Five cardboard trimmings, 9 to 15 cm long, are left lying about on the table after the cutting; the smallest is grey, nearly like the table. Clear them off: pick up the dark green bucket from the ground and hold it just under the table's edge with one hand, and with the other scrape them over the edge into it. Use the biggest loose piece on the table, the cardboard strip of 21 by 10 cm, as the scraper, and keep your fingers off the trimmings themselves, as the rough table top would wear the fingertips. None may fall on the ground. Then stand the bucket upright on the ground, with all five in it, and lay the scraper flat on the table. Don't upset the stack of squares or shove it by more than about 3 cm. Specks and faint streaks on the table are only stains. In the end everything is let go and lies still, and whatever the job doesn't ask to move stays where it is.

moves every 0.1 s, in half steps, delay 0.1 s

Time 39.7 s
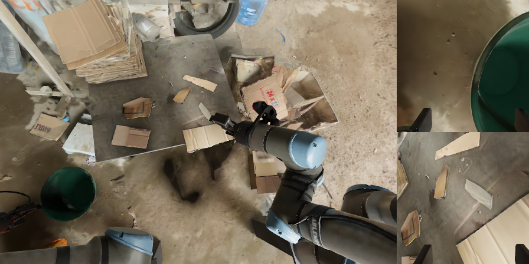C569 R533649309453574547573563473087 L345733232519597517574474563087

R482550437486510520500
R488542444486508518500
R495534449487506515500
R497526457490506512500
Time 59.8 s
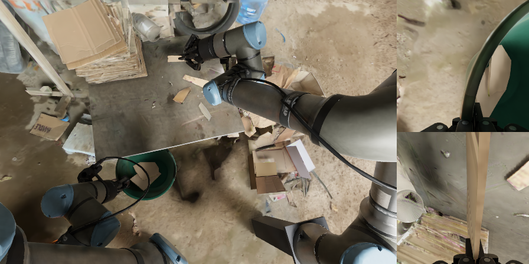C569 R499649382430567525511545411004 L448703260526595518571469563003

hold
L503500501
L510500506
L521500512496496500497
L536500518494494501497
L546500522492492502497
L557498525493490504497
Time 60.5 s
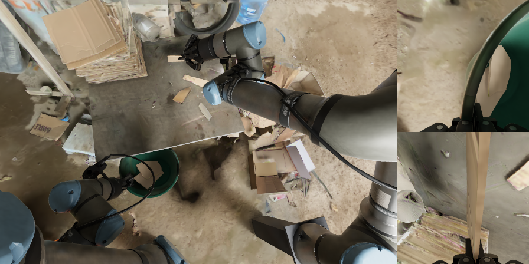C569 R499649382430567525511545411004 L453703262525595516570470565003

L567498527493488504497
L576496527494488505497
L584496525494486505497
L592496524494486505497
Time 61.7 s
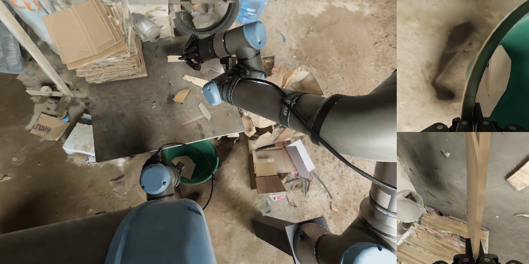C569 R499649382430567525511545411004 L501700269515598513552481583003

L561494492501492502497
L544494494503494501497
L528496497
L511498499
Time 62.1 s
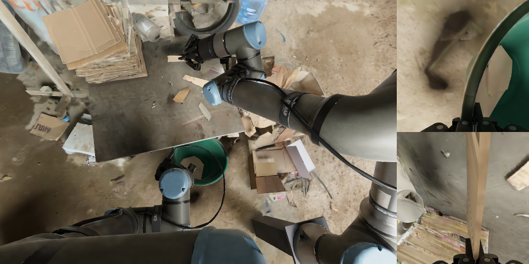C569 R499649382430567525511545411004 L510699268514598514548481586003

hold
hold
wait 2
R501512497
R501524497
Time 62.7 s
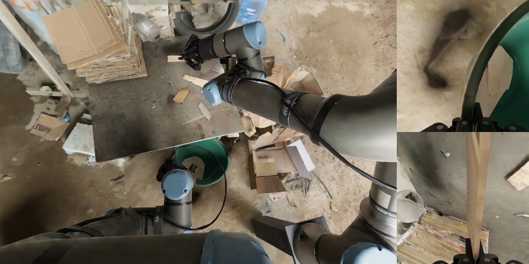C569 R499649382430567525511545411004 L512699268514598514548481586003

R503534496501498502497
R503534496
R504532494499498503497
R503532492
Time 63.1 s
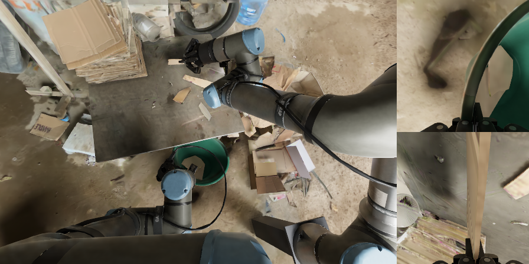C569 R500654382429566525511546412004 L512699268514598514548481586003

R503526487
R503520483
R502514477
R504510476
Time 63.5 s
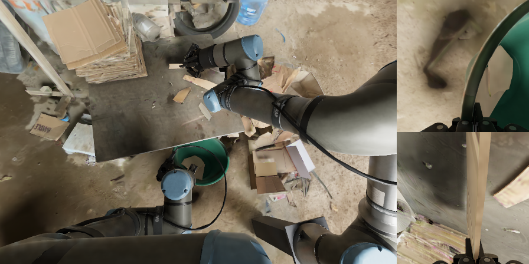C569 R500658379428565524511545411004 L512699268514598514548481586003

R504506476
R504504476
R501504470
R503504465
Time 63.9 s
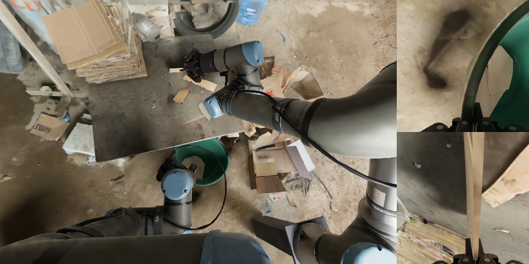C569 R501659376428565525511545412004 L512699268514598514548481586003

R504502462
R504502462
R505504464
R505504464
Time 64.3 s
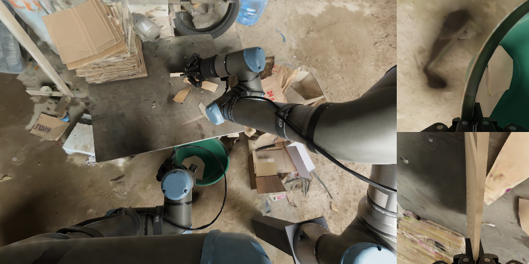C569 R501659370428565525511546412004 L512699268514598514548481586003

R505504464
R502504468
R504504467
R504504467
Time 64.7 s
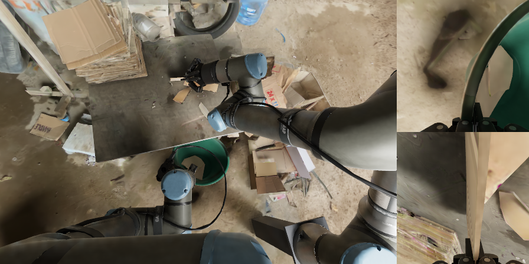C569 R502659364428565525511546412004 L512699268514598514548481586003

R506504462
R504504462
R504502462
R505504464
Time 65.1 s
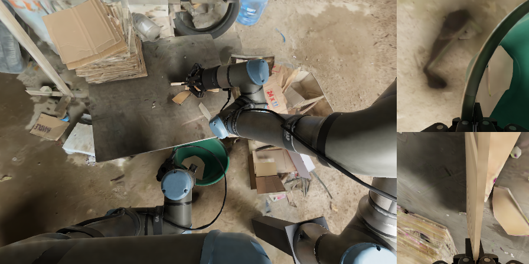C569 R503659358428565525511546412004 L512699268514598514548481586003

R505504464
R505504469
R504504467
R504504467
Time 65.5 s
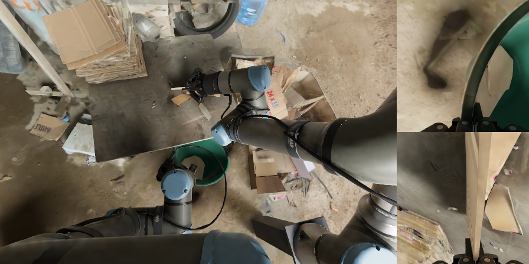C569 R503659353428565525511546412004 L512699268514598514548481586003

R504504462
R504502462
R506502462
R506504463
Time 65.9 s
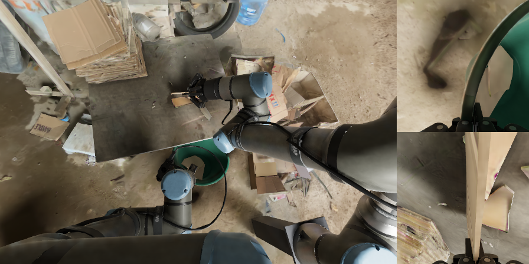C569 R504659347428565525511546412004 L512699268514598514548481586003

R506504463
R505504469
R504502467
R504504467
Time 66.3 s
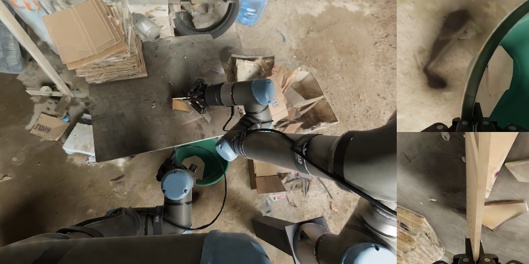C569 R505659342428565525511546412004 L512699268514598514548481586003

R504502462
R505504464
R505504464
R506504463
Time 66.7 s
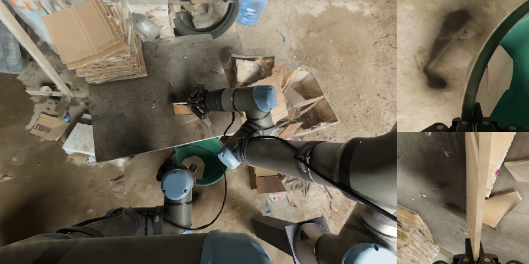C569 R505659336428565525511546412004 L512699268514598515548481586003

R506504462
R504502467
R505502469
R504502467
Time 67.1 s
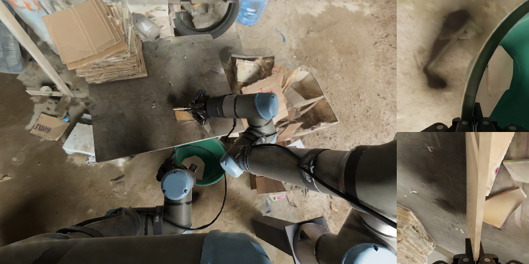C569 R506659330428565525511546412004 L512699268514598515548481586003

R506504463
R505504464
R505502464
R504502462
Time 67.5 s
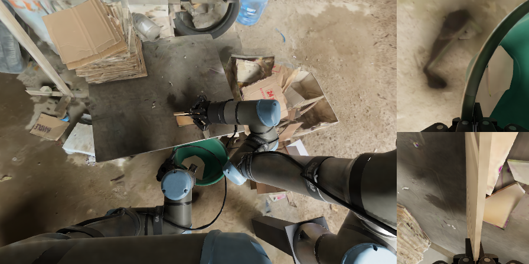C569 R507659325428565525511546412004 L512699268514598515548481586003

R506504462
R505504469
R505504469
R505502469
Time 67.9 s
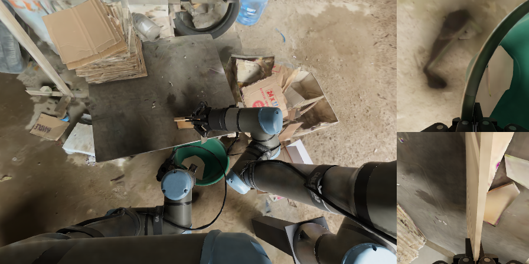C569 R507659319428565525511546412004 L512699268514598515548481586003

R506502463
R506502463
R506504463
R505504464
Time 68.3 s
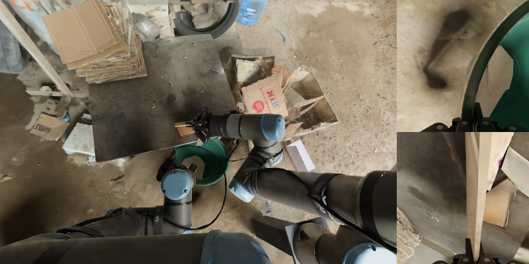C569 R508659314428565525511546412004 L512699268514598515548481586003

R505504464
R504502467
R506502466
R506504466
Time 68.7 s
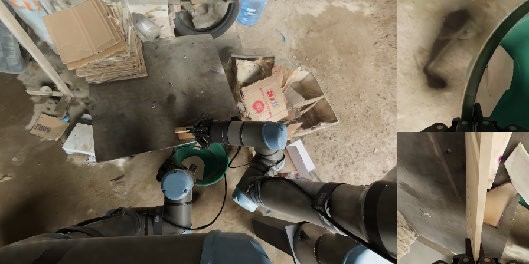C569 R509659308428565525511546412004 L512699268514598515548481586003

R506504463
R505504464
R506502463
R506502463
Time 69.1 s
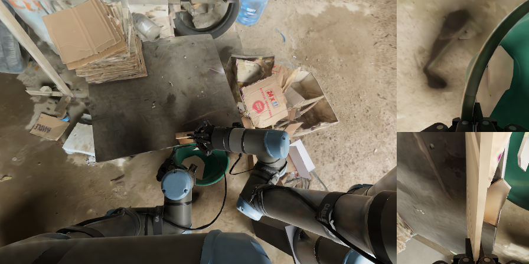C569 R509659302428565525510546412004 L512699268514598515548481586003

R507502465
R505504469
R505498473
R504496476
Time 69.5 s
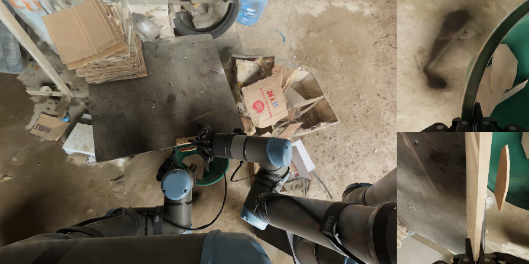C569 R510659297428565525511546412004 L512699268514598515548481586003

R505494482
R502482490
R502472495
R500464496
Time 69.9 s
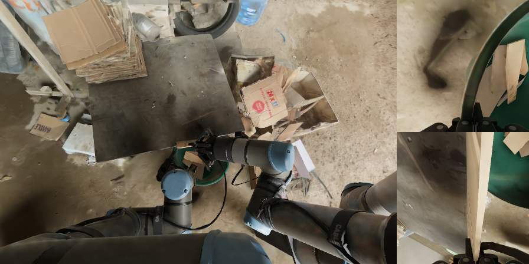C569 R511658294429566524511545411004 L512699268514598515548481586003

R500466496
R500464496
R502470495
R503480496
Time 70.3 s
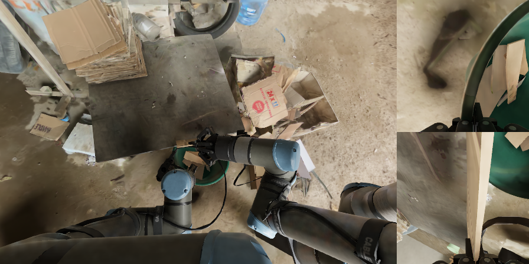C569 R511652293429565524511545411004 L512699268514598515548481586003

R501492497
hold
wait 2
L490506498500502500497
L481514498500506500497
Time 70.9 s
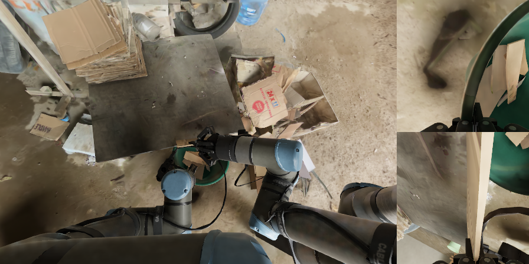C569 R511650293428565525511545411004 L512699268514598515548481586003

L473520495499510498497
L473522495501510497497
L473520495502510499497
L473520495502510499497
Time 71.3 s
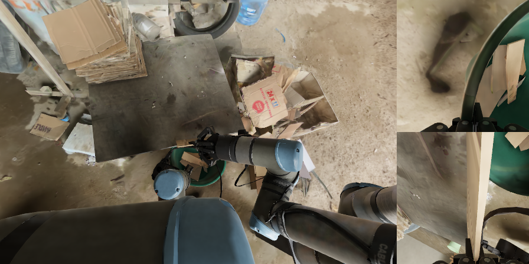C569 R511650293429565525511545411004 L507702268515598514552480583003

L475520494500510500497
L479518495500508500497
L480516496500508500497
L479516497500508500497
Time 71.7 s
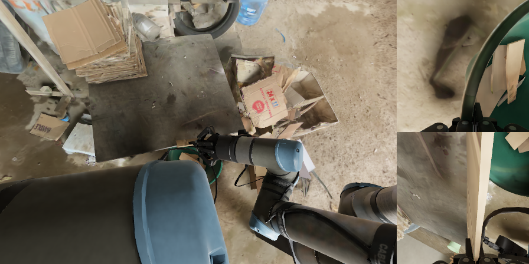C569 R511650293429565525511545411004 L503705267516598514556479580003

R509508505512494505497 L476520496499510498497
R515514508523488506497 L475520494502510499497
R518518509523486506497 L479516495502508499497
R516516510522486505497 L479516495502508499497
